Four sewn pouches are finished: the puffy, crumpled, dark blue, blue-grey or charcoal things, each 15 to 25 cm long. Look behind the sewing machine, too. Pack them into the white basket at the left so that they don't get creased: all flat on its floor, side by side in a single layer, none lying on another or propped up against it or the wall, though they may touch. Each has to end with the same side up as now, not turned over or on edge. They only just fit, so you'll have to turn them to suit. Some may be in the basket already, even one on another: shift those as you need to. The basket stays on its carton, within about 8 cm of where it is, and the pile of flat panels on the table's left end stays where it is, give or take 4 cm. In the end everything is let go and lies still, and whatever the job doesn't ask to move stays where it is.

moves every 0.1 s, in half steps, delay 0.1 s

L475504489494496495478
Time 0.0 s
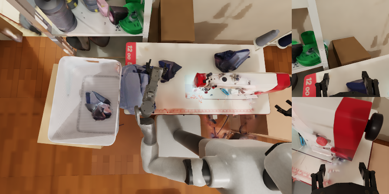C582 R716708270470556577593499537072e696673150 L526677321525525594597498475072e518699189

L450510476489492493478
L412518460481484488486
L387524449474480483500
L378526442474478483500
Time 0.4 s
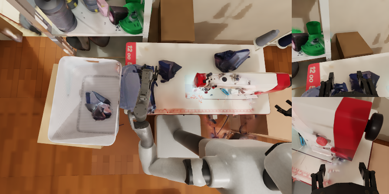C582 R716708270470556577593499537072e696673150 L511681313520536591598486485051e516697187

L378528438476476485500e467472470
L383532434475476487500e468468462
L381536430475474489500
L383534430477474489500
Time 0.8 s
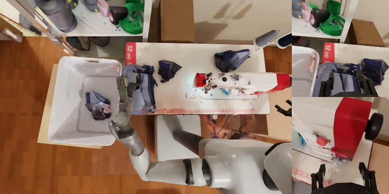C582 R716708270470556577593499537072e696673150 L487687300509549586596474504051e510691181

L383538428477474491500
L386546425477472493500
L390552423477472493500
L398560422475472491500e474444459
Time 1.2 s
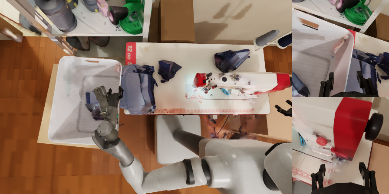C582 R716708270470556577593499537072e696673150 L465696285497562578592470527051e504681172

L402566422473472491500e474444467
L412580422469472492500
L422588425469472490500
L437598431467476488500e476466499
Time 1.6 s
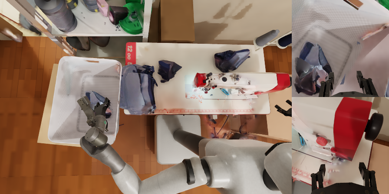C582 R716708270470556577593499537072e696673150 L446711270488577562581472551051e500673168

L445606431465476490500e473470509
L451612432463476492500
L457614435465476492500
L471596458474478497500
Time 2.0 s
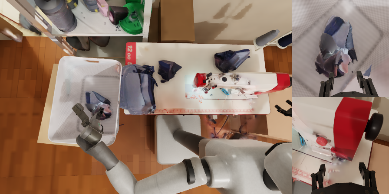C582 R716708270470556577593499537072e696673150 L436734256484591538569483570051e496670170

L483580476482480500500e484490518
L497544494492490499500e485480506
L497516488494498501500
L498502496
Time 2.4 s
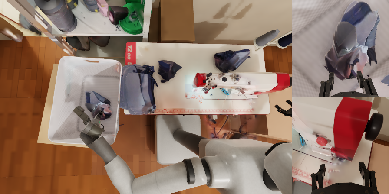C582 R716708270470556577593499537072e696673150 L434744253481594529562489577051e494669173

hold
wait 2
L502514502494498501500
L504526504485496504500
L505530509483496504500e477480526
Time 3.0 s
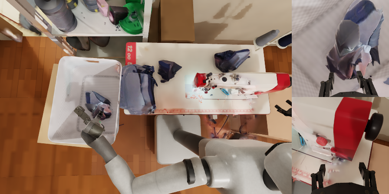C582 R716708270470556577593499537072e696673150 L434746252479595523561494579051e493669175

L507530511486496502500e473470527
L500540496487498505500
L500548496492498503500
L502538500
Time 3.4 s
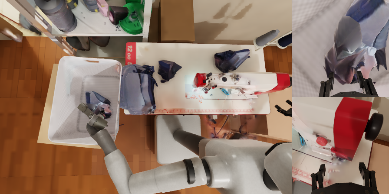C582 R716708270470556577593499537072e696673150 L435754253476596516559501581051e490666180

L500526502e491488511
L500514500500500500460e491484505
L499506492498502500460
L501504494498500500463
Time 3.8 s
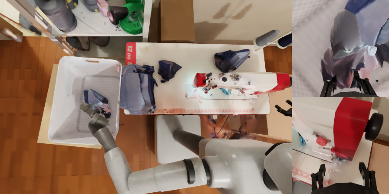C582 R716708270470556577593499537072e696673150 L435757254477596516559501581018e489666181

L498502498498500500482
L500500500500500500490
L500500500500500500490
L500500500500500500490
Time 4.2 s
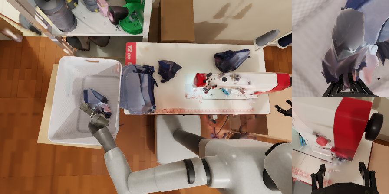C582 R716708270470556577593499537072e696673150 L435757254477596515559502581010e488664181

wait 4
L500478500498510500491
L500458498494518499491
L500454496490530499491
L505460493486540498491e473432509
L508470487484542498491e472424515
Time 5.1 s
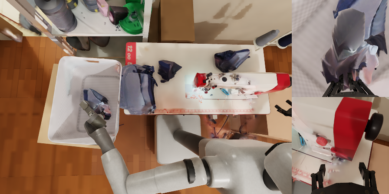C582 R716708270470556577593499537072e696673150 L436749253481597514574505567010e486658182

L508480481480544498491
L511486477480542496491
L510486481484540496491
L510488481484540496491
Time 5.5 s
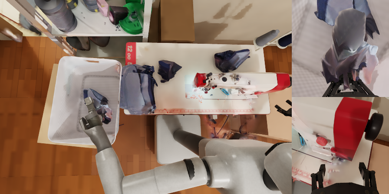C582 R716708270470556577593499537072e696673150 L438746250487599507592510539010e482646185

L514488481482542496491e492466515
L514490485484542498491
L514494485484542496491
L514496485483542494491
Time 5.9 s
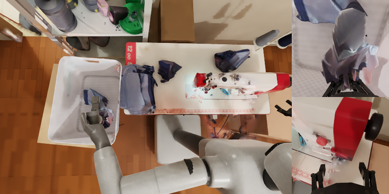C582 R716708270470556577593499537072e696673150 L440743246490599498599510507010e481641188

L510496485481540494491
L508498487481540494491e498500518
L508500487481540492491e498506516
L509504495487532492491
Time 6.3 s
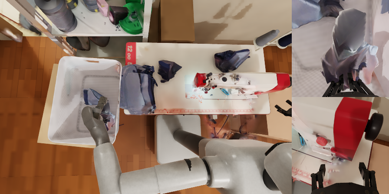C582 R716708270470556577593499537072e696673150 L442743243493599486597504475010e480638192

L504508496491526495491
L503506494494512497491
L500502496
hold
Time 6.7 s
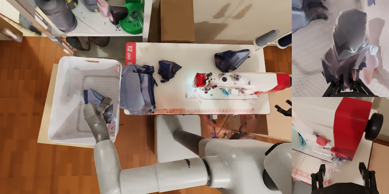C582 R716708270470556577593499537072e696673150 L442744243493598483594501465010e479638195

hold
L500514500498498500491
L500526502498494500491
L498530502496494500491
L498530500496494500491
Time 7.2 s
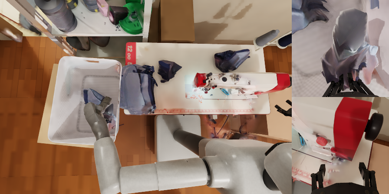C582 R716708270470556577593499537072e696673150 L443748243495598482595499468010e479638200

L496544500
L496558496
L495556491
L495552489e513494580
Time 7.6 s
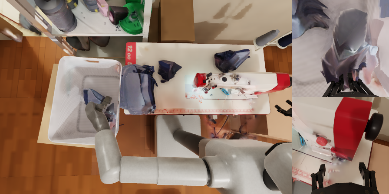C582 R716708270470556577593499537072e696673150 L443758244495598482595499470010e480637210

L495538491496500502527e512494570
L487520492495502506527
L493510495498500504521
L498504496498500500505
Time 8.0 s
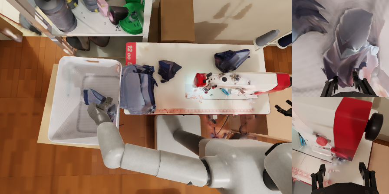C582 R716708270470556577593499537072e696673150 L442764243494598480595500470035e481637220

hold
hold
hold
hold
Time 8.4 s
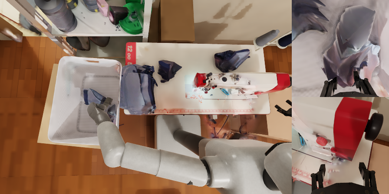C582 R716708270470556577593499537072e696673150 L442764243494598480595500470036e482637220

L502474500494496499500
L500448500488492497500
L501410510486488496500
L496382516484486496500
L509378541497496494510e500452484
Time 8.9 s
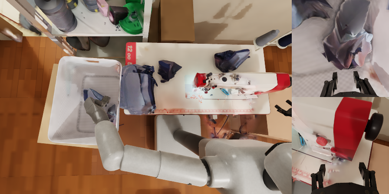C582 R716708270470556577593499537072e696673150 L443747242500595467597493478036e481632218

L512380556504506496510e502446482
L521384567509514495507
L522386575515518496500
L524390575516524498500
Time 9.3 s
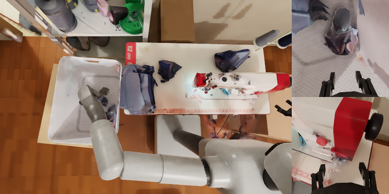C582 R716708270470556577593499537072e696673150 L446723254500596471595491470046e482621215

L525394577518526498500
L535402578520528498500
L541408579522528499500e519444490
L561422583527524497500e514456481
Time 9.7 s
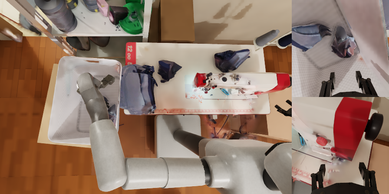C582 R716708270470556577593499537072e696673150 L454703271498599486587495451046e484611212

L571434585530520499500
L591456583532518498500
L601470582537514496500
L610492573537510494500
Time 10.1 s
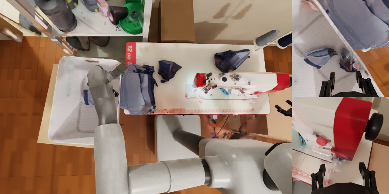C582 R716708270470556577593499537072e696673150 L470693288498600510581507441046e484610207

L615502569535506494500
L620516562533504492500
L620520562535504492500
L622524558531504493500
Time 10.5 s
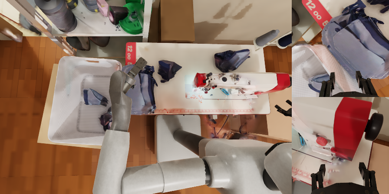C582 R716708270470556577593499537072e696673150 L493696302502594535580519443046e481625203

L622524556527506493500
L624522556521508494500
L622520556516506498500
L636516560508510497500
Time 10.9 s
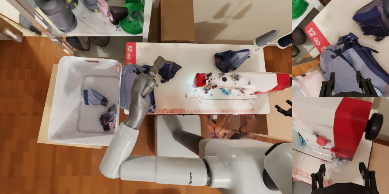C582 R716708270470556577593499537072e696673150 L517702313506587549579525445046e481645211

L620512558499514506500
L616506561482518516500e544404658
L624504564467524524500e581348692
L609504571458526533500e623322711
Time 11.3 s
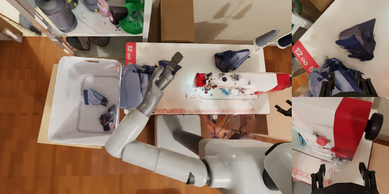C582 R716708270470556577593499537072e696673150 L539707319512591541574519435046e489641232

L590500579451528543500e671314713
L534508574456516549500e678340673
L488512569471504547500e666390619
L477502544493498525500
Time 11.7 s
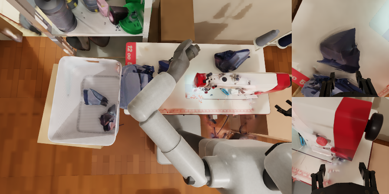C582 R716708270470556577593499537072e696673150 L552712330495599512561513422046e509623258

L485504510499498508500
L496500502
L498498502
hold
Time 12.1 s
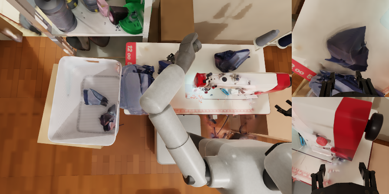C582 R716708270470556577593499537072e696673150 L550712331491599512562514423046e516621263

L498528500
L498560500
L501568494
L500556496500498502500e515514512
L502538498e519498510
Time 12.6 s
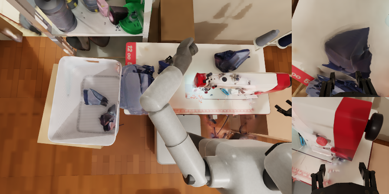C582 R716708270470556577593499537072e696673150 L551724331491599512562515423046e517625264

L496526500
L496510502500500500460
L498506500498500500460
L498502502500500500468
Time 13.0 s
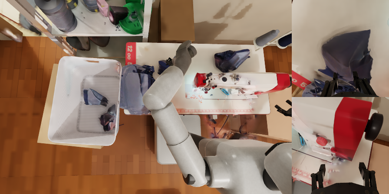C582 R716708270470556577593499537072e696673150 L550727331490599511562515423016e519625265

L500500500500500500485
L500500500500500500486
L500500498500500500487
L500500498500500500487
hold
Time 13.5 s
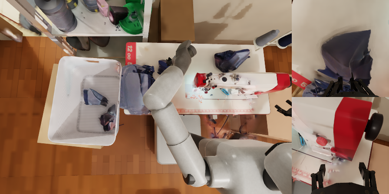C582 R716708270470556577593499537072e696673150 L550727331490599512562515423014e518624265

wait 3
L500474502508498497490
L500446502517496492490
L481412492526494487490
L464394480530494483490e400454408
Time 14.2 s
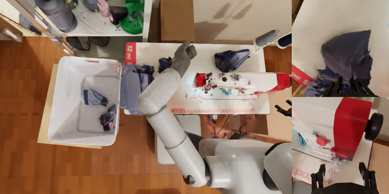C582 R716708270470556577593499537072e696673150 L548717330494597522565520427013e509622257

L445394468530496481490e398458386
L430402462528498485490
L423410455526498487490
L425412453524498485490
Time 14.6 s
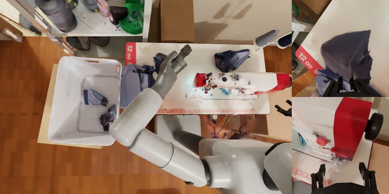C582 R716708270470556577593499537072e696673150 L535697323504591542569527433013e490620233

L421420451521496488490
L417424450519494490490
L413432448515492492490
L409436447511490493490
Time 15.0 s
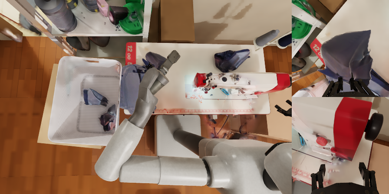C582 R716708270470556577593499537072e696673150 L516682312508585553573531439013e480632208

L407444447506488497490
L403450447506486501490
L400464444501484506490
L396472442495482509490e506494448
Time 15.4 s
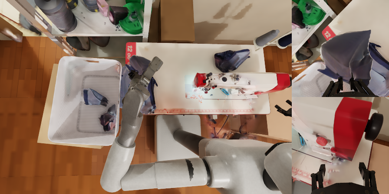C582 R716708270470556577593499537072e696673150 L495672300501583556578535448013e480645193

L392482441493480511490e506478450
L386492439490478513490
L390508437487480511490
L390518437487482509490
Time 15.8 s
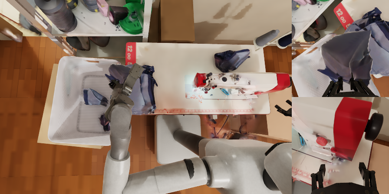C582 R716708270470556577593499537072e696673150 L473670288486586550581538456013e482644184

L391536435485484508490
L395546436485484506490
L405558437484486502490e509470471
L406566439482488500490e507460477
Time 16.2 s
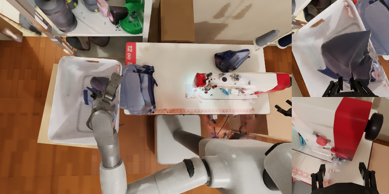C582 R716708270470556577593499537072e696673150 L452678276478589540584538461013e483640177

L407576437478490500490
L414582440480490498490
L422590443480492496490
L426592445481492494490e491474523
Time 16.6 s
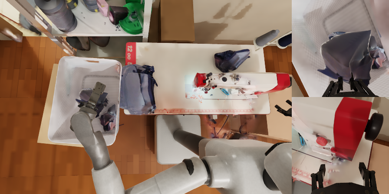C582 R716708270470556577593499537072e696673150 L434694264477594526587532461013e483636177

L426592445479492494490e488472535
L420592439476492495490
L426596443481494494490
L428596444483494494490
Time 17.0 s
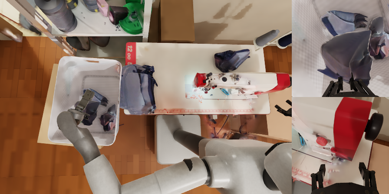C582 R716708270470556577593499537072e696673150 L419713254481597512589522461013e481633185

L449584456487496494490
L467574468493498493490
L484542482
L489512487
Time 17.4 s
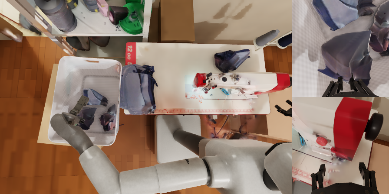C582 R716708270470556577593499537072e696673150 L412727248486599507591516462013e479635194

L496502498
hold
hold
hold
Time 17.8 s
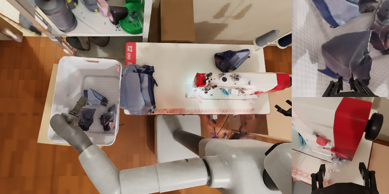C582 R716708270470556577593499537072e696673150 L412727248485599506591516462013e479635196

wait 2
L500524500
L502546500498500498490
L501560494
L499564494
L499558492
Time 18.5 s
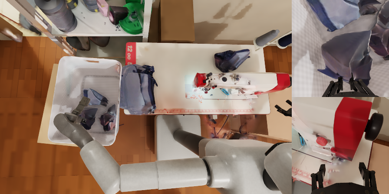C582 R716708270470556577593499537072e696673150 L412738249487599507591515462013e479637202

L499552492
L497538492498500502524
L497526492498500502524
L499512494498500500519
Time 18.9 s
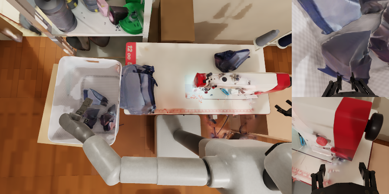C582 R716708270470556577593499537072e696673150 L412746248486599507591515462033e479639207

L498504496
hold
hold
hold
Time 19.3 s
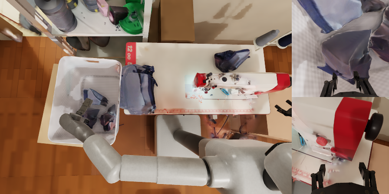C582 R716708270470556577593499537072e695673150 L412747248486599506591515462036e479639208

hold
R500474502507506495470 L502474498500500496500
R498446504513514491470 L500448498501502494500
R478422532526506485482 L514412516507504491500
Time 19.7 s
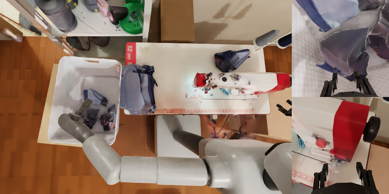C582 R716703270475553581595495532045e693675150 L412742246488599504591512461036e479638204

R463408562535496480500 L537392530511508489500
R450412585537486478500 L562396553517510492500
R443424594537480478500 L579408563517512494500
R440440604529474475500 L591416567513516495500
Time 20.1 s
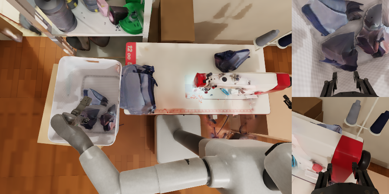C582 R708686286476535591589471535043e695679155 L423722253495599511589509455036e480634191

R439452608521472472500 L591420565512516497500e508478463
R443466614514470469500 L593424565512516497500e507474473
R445476616506468466500 L590430555508514501500
R449486615500466466500 L594434557508514501500
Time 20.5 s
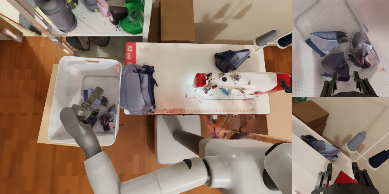C582 R696680309464533587571449548043e712678174 L442707265499598518584511447036e481632185

R453494613498466466500 L598436561510516499500
R458508604494466463500 L599442564510516499500
R459516594492468461500 L601446564508516499500e498484518
R462524582490470461500 L562468541506510499500e498480514
